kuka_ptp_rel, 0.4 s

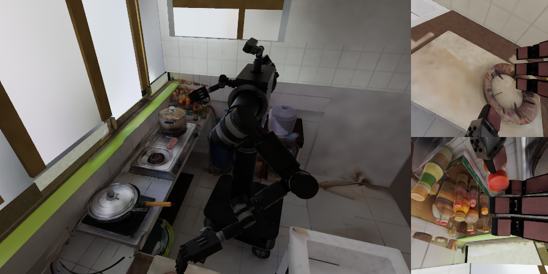R joints 142 -38 -135 -78 -61 -38 67, 631 -523 271, 15 31 -94, 98 10 19, 14, tips -26 93 157, -22 126 154, -40 122 109, -37 140 84. L joints 142 79 58 95 123 -25 46, 19 838 172, 62 -6 -78, -2 -100 7, 82, tips -27 -96 159, -5 -184 190, -12 -204 163, -11 -222 133. Camera -197 1288 1226, 30 -77 -56, -93 -37 0

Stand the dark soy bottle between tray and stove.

R: PTP_REL {A1 -3.86, A2 -4.62, A3 0.06, A4 5.80, A5 3.59, A6 1.29, A7 -9.60}
R: GRIP(12.2)
L: GRIP(81.7)
